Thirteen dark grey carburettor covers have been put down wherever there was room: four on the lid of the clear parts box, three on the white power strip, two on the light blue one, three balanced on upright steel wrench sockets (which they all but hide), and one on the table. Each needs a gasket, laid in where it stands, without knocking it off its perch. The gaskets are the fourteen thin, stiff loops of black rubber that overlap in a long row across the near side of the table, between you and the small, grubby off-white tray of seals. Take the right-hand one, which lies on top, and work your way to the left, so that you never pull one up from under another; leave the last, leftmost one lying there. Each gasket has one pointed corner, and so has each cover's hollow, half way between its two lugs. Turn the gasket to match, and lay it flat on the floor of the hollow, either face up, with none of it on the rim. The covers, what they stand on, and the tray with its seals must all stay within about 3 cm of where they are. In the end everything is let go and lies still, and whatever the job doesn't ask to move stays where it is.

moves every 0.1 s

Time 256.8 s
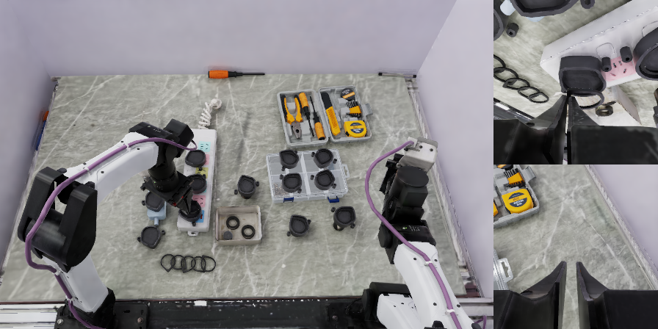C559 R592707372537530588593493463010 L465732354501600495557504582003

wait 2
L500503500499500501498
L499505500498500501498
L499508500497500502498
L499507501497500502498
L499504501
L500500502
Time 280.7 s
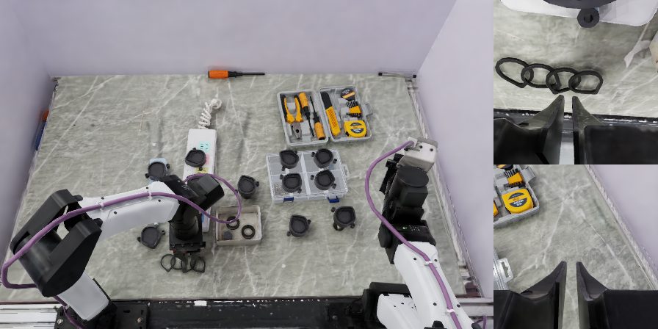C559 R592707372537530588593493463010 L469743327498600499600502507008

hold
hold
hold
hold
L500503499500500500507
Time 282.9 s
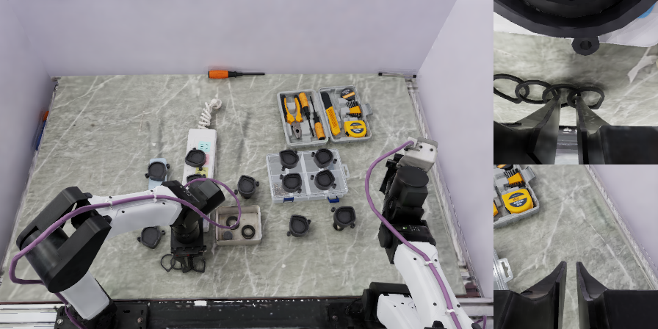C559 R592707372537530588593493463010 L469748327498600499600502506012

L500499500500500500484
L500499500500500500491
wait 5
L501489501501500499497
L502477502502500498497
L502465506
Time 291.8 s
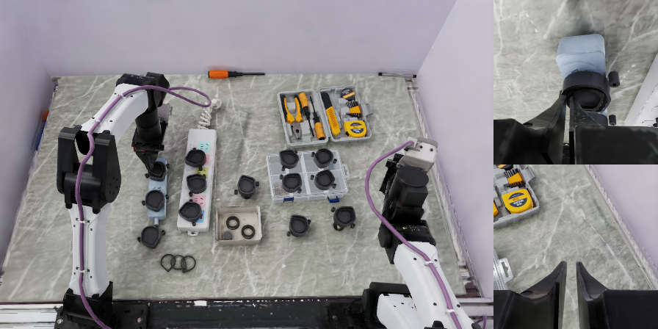C559 R592707372537530588593493463010 L440737388492600497599508489004

L501499499499500500505
hold
hold
L500498501
L500498501
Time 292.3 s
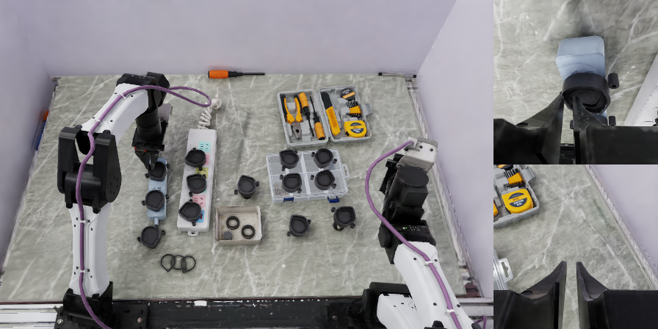C559 R592707372537530588593493463010 L440737389492600498599508489009

L500488500501499499500
L500478500
L505475488501500499500
L511476475
L515483459500501498500
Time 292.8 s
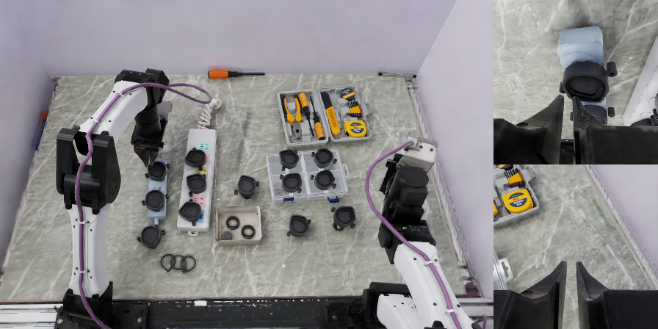C559 R592707372537530588593493463010 L440734386492600496599508488009

L520483452
L523484455504501497500
L523488459505499497500
L523492460505499497500
L522495459504498496500
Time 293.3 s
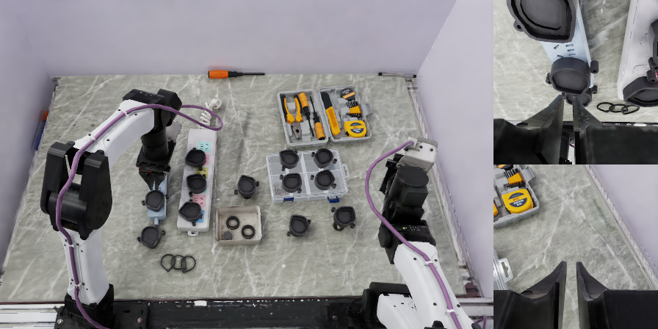C559 R592707372537530588593493463010 L447730367491599495598508483009

L522496458504498496500
L522496458504497496500
L523496458504497496500
L523497458504498495500
L522498456503498495500
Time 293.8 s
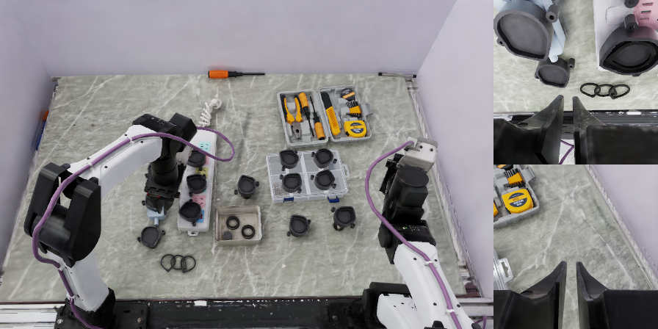C559 R592707372537530588593493463010 L454729351492600497598507480009

L519499462503497495500
L519501462502497496500
L519504461502497496500
L518510461501497496500
L517512462501498495500
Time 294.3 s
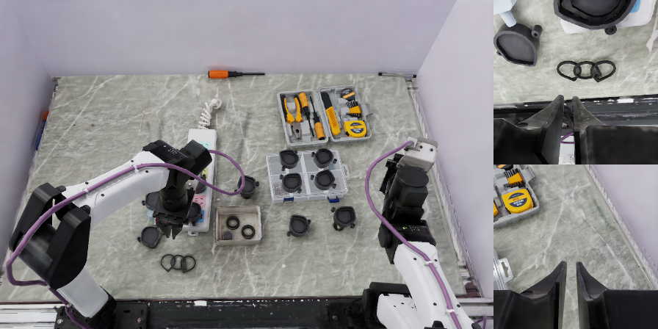C559 R592707372537530588593493463010 L460730338493600498597507478009

L514517470502497495500
L512519477502497495500
L509515485502497495500
L508515492502497495500
L506514495502497495500
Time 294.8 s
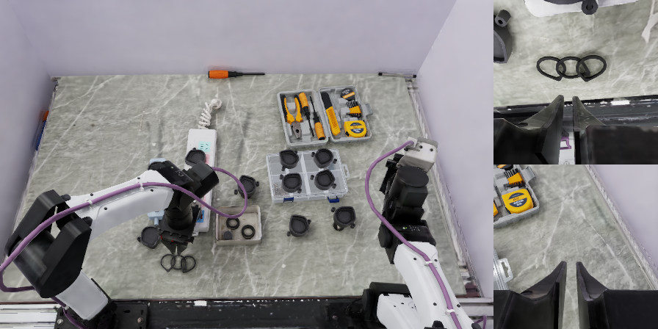C559 R592707372537530588593493463010 L463736330495600498597505477009

L505515495502498496500
L504512494501499497500
L504511495501499497500
L503511495500498497500
L501514494
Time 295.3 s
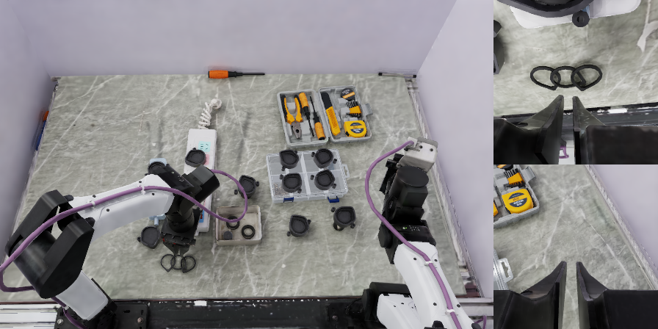C559 R592707372537530588593493463010 L464739330497600500597503477009

L500515494
L500515494
L500512494
L500510494
L499507494
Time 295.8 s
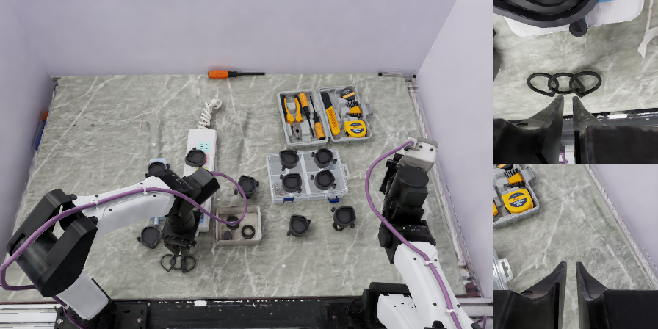C559 R592707372537530588593493463010 L464741330498600501597502477009

L499507494
L498507493
L498507493
L498506494
L500503497
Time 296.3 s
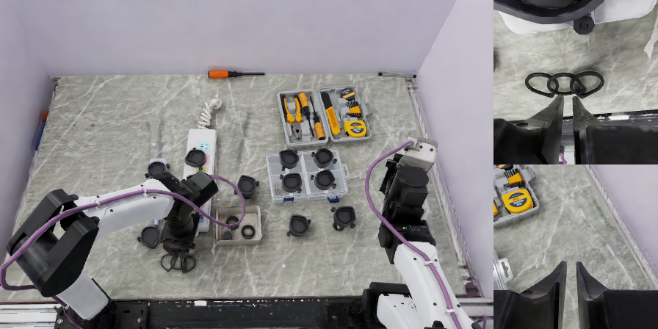C559 R592707372537530588593493463010 L464743328498600499598502479009

hold
hold
hold
hold
hold
L499503499501500501506
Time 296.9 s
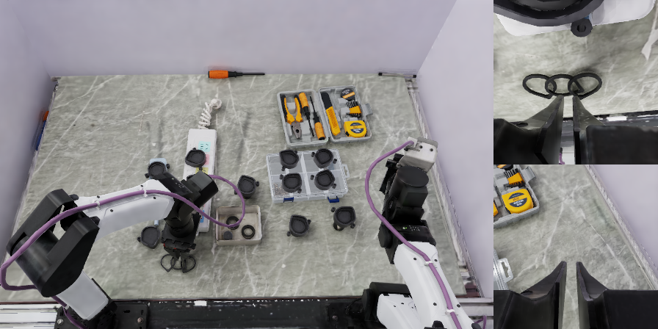C559 R592707372537530588593493463010 L464743328498600499598501479010

L499506499500500501506
L500508499500500501505
L501509500
L501511501
L500511500
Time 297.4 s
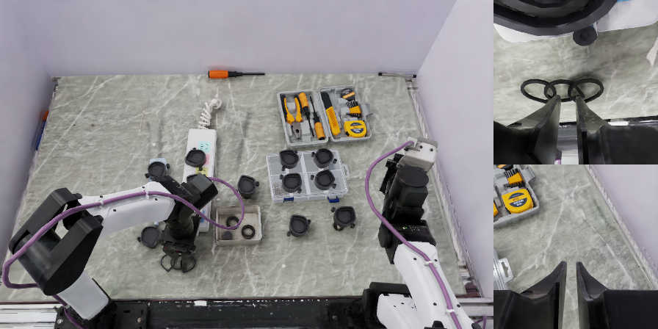C559 R592707372537530588593493463010 L464746328498600499598502480015

L501508500
L501505501
L501503501
L500502501
hold
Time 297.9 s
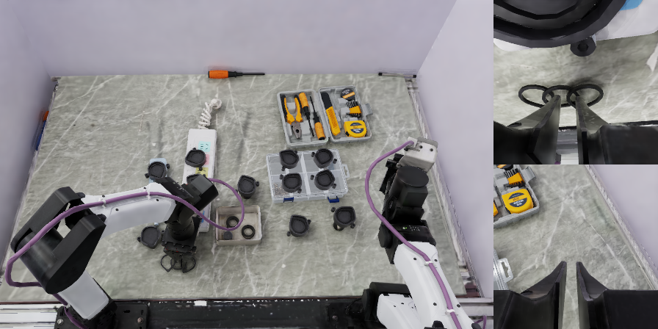C559 R592707372537530588593493463010 L464747328499600499598501480015

L499502500
hold
hold
hold
hold
hold
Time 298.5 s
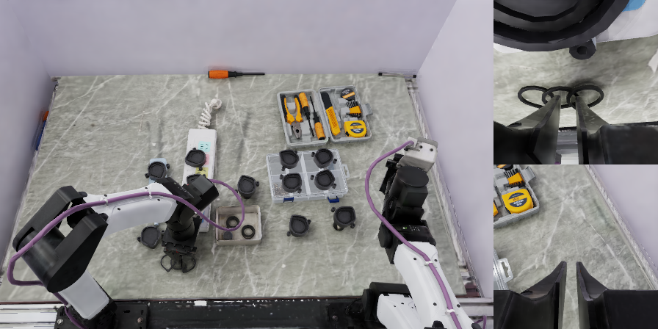C559 R592707372537530588593493463010 L464747328498600499598502480015

L500500500501500500484
L500500500501500500484
L500500500501500500491
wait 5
L501488502501499499497
L502477503503499498497
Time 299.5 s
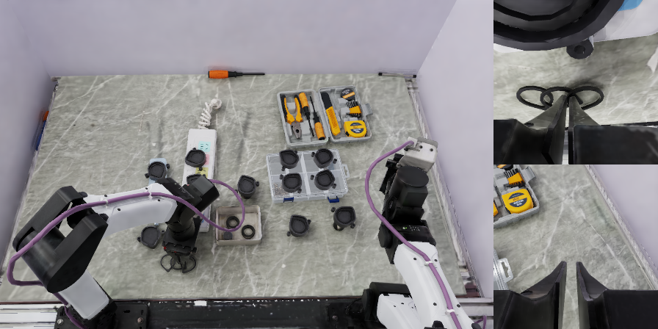C559 R592707372537530588593493463010 L464747328498600499598501480004

L499463506503495498497
L498451510502491498497
L488447526501486500497
L477449539500482501497
L468463544499481502497
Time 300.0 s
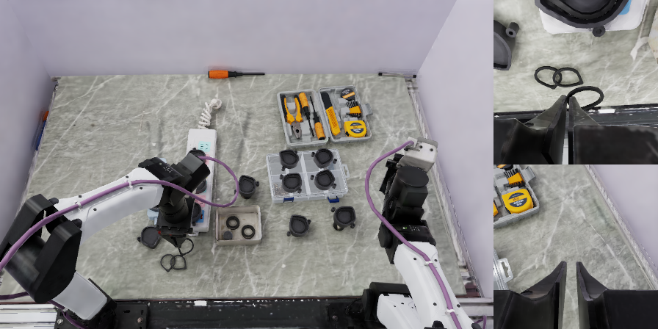C559 R592707372537530588593493463010 L462733337501600504600499494004

L466475541498483503497
L471486531497488503497
L473492531496489503497
L474493535498487502497
L480492529499491502497
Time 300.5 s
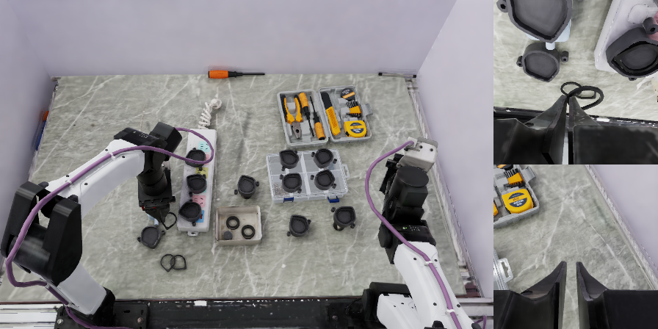C559 R592707372537530588593493463010 L452730348498600502599502514004

L480493529500489502497
L481493529500487502497
L485493524499489501497
L483494525500486501497
L484494521499486501497
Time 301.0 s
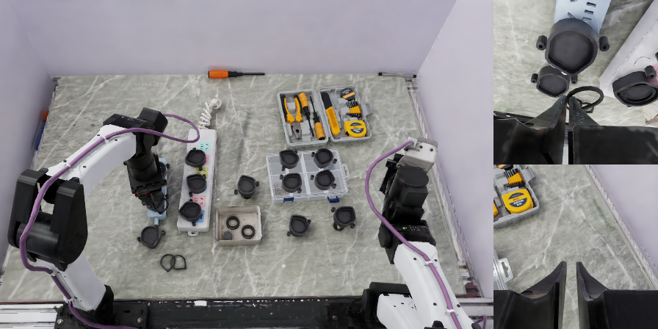C559 R592707372537530588593493463010 L446730358495600502596504528004

L487494519499487501497
L487495520500488501497
L489496517500490501497
L489496515500491501497
L490495514500492501497
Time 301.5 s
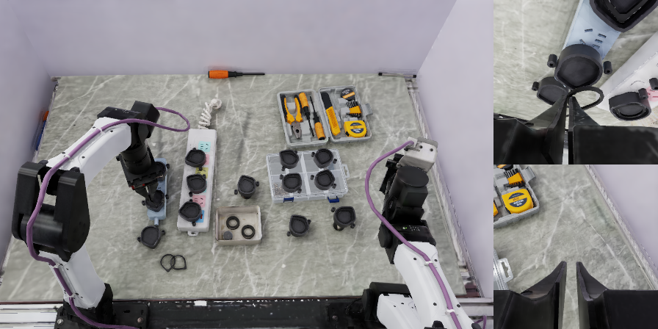C559 R592707372537530588593493463010 L443731363494600501592505540003

L492497510500494500497
L495500508500496500497
L496502507
L496505505
L496506505
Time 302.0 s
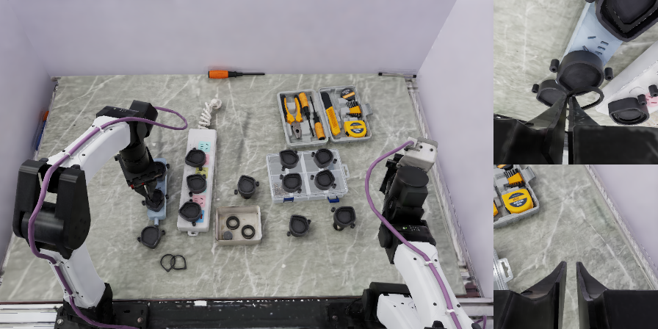C559 R592707372537530588593493463010 L442732364494600500590506543003

L496505505
L495504503
L495504502
L495503502
L495503502
L495502502
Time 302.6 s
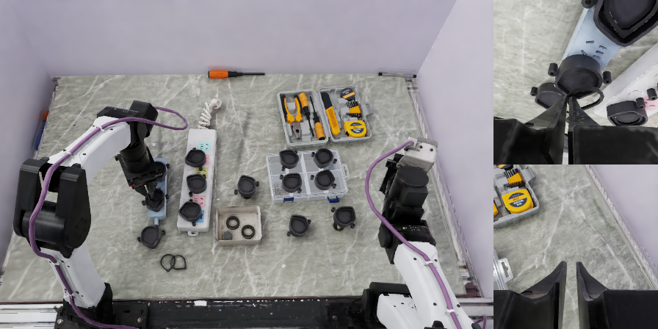C559 R592707372537530588593493463010 L442733365494600501590505544003

L496502502
L498500502
L500499501
L500498501
L500498501
L500498501
L500498501
L500498501
L500498501
L501498501
L501498501
L501498501
L501498501
L501498501
L501498501
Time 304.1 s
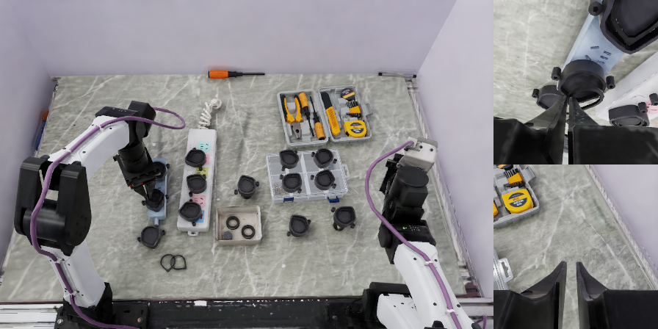C559 R592707372537530588593493463010 L441733365494600500589506545003

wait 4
L499502500499500500497
L498505500498500500497
L498507500497500500497
L498507499497500500497
L498506499497500500497
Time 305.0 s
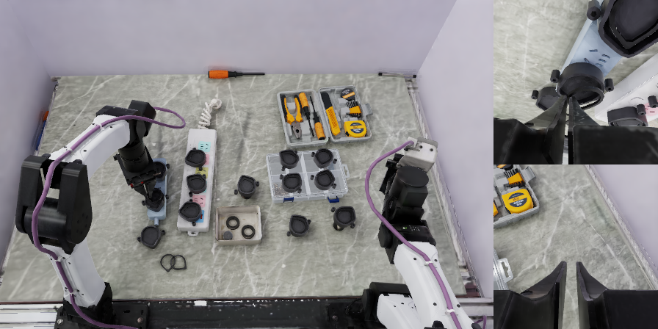C559 R592707372537530588593493463010 L440734366493600499589506545003

L499504499
L499504499
L499504499
L499504498
L499502499
